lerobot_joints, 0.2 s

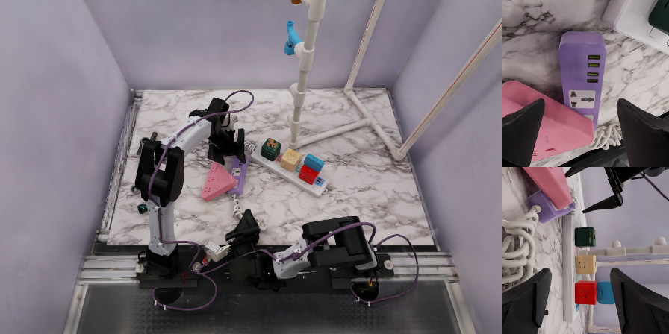R joints 96 116 46 52 76 -62, 129 62 109, 94 32 -9, 14 -13 98, 63. L joints -20 117 90 -47 20 -16, 367 105 72, 11 -39 -91, -14 -92 38, 78. Camera -168 44 968, 49 0 -87, -1 -100 0
{"right_j1.pos": 96.2, "right_j2.pos": 116.4, "right_j3.pos": 46.3, "right_j4.pos": 51.6, "right_j5.pos": 76.5, "right_j6.pos": -62.5, "right_grip.pos": 72, "left_j1.pos": -20.0, "left_j2.pos": 117.0, "left_j3.pos": 89.6, "left_j4.pos": -47.4, "left_j5.pos": 20.3, "left_j6.pos": -16.3, "left_grip.pos": 89}

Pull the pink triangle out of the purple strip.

{"right_j1.pos": 96.2, "right_j2.pos": 116.4, "right_j3.pos": 46.3, "right_j4.pos": 51.6, "right_j5.pos": 76.5, "right_j6.pos": -62.5, "right_grip.pos": 73, "left_j1.pos": -21.6, "left_j2.pos": 121.8, "left_j3.pos": 88.3, "left_j4.pos": -39.1, "left_j5.pos": 20.7, "left_j6.pos": -17.6, "left_grip.pos": 88}
